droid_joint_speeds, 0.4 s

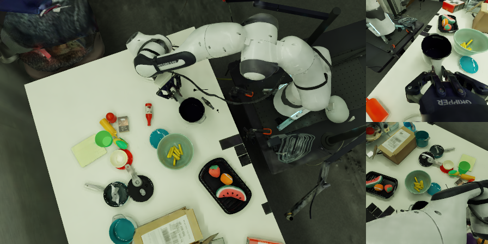R joints -26 39 -5 -88 25 87 24, 510 -169 111, -33 63 -70, 89 46 0, 26. Camera 621 225 1452, -7 -20 -98, -95 33 0

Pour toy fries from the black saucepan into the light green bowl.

[0.00, 0.06, -0.01, -0.02, 0.00, 0.07, -0.04, 1.00]
